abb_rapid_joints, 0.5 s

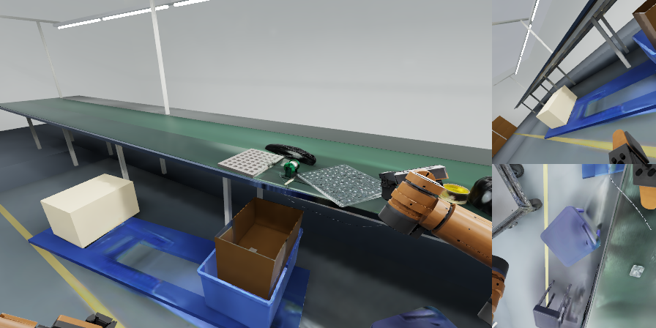R joints 152 -66 51 68 -18 -90 -132, 773 -557 25, -24 -7 -97, -37 93 3, 37, tips -96 -77 145, -96 -113 145, -72 -131 146, -37 -90 43, -19 -109 34. L joints -74 -79 -146 81 -72 -107 11, 571 502 -292, 88 28 -38, 27 -96 -7, 151, tips -94 46 167, -183 208 115, -159 232 111, -37 91 42, -18 109 35. Torso joints 250. Base. Camera 82 0 492, 92 1 -40, 1 -100 -1
T_ROB_R: MoveAbsJ [152.4,-65.6,50.7,68.4,-17.6,-90.2,-132.4], vmax, fine, tool0;
T_ROB_R: g_MoveTo 36.9;
T_ROB_R: Set_thumb [-96.0,-77.4,145.4];
T_ROB_R: Set_index [-95.7,-112.7,145.1];
T_ROB_R: Set_middle [-71.9,-131.4,146.0];
T_ROB_R: Set_ring [-36.5,-89.8,43.5];
T_ROB_R: Set_little [-19.1,-109.1,34.3];
T_ROB_L: MoveAbsJ [-74.5,-78.8,-145.9,81.4,-72.4,-106.8,10.7], vmax, fine, tool0;
T_ROB_L: g_MoveTo 151.0;
T_ROB_L: Set_thumb [-94.2,46.0,166.9];
T_ROB_L: Set_index [-183.1,207.5,114.9];
T_ROB_L: Set_middle [-159.3,231.5,111.3];
T_ROB_L: Set_ring [-37.0,90.6,42.3];
T_ROB_L: Set_little [-18.2,108.9,35.2];
Set_torso [250.1];
Set_base [0.0,0.0,0.0];

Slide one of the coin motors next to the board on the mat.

T_ROB_R: MoveAbsJ [153.7,-66.7,49.9,65.7,-17.6,-89.3,-131.8], vmax, fine, tool0;
T_ROB_R: g_MoveTo 36.5;
T_ROB_R: Set_thumb [-96.2,-78.0,144.7];
T_ROB_R: Set_index [-95.7,-112.5,144.4];
T_ROB_R: Set_middle [-72.1,-131.9,146.4];
T_ROB_R: Set_ring [-36.9,-90.1,43.1];
T_ROB_R: Set_little [-19.2,-109.2,34.5];
T_ROB_L: Set_thumb [-94.1,46.1,166.9];
T_ROB_L: Set_index [-182.8,207.3,115.4];
T_ROB_L: Set_middle [-159.2,231.4,111.5];
T_ROB_L: Set_ring [-37.3,90.7,41.8];
T_ROB_L: Set_little [-18.6,109.2,34.4];
